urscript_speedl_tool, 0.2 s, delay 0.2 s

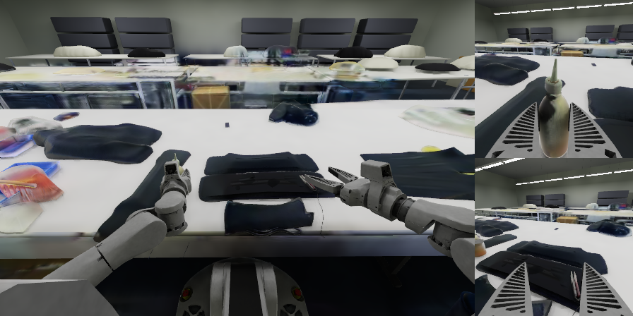R 287 405 528, -42 26 87, 90 1 43, 99. L -246 485 638, -24 31 92, 97 0 25, 58. Base. Camera 576, 0 54 84, 100 0 0

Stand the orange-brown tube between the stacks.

speedl(in_tool([0.000, 0.000, 0.000, 0.00, 0.00, 0.00]), a=5) # right
rq_move(43) # right
speedl(in_tool([0.012, 0.000, 0.000, 0.00, 0.03, -0.02]), a=5) # left
rq_move(137) # left
set_base([0.000, 0.000, 0.00])
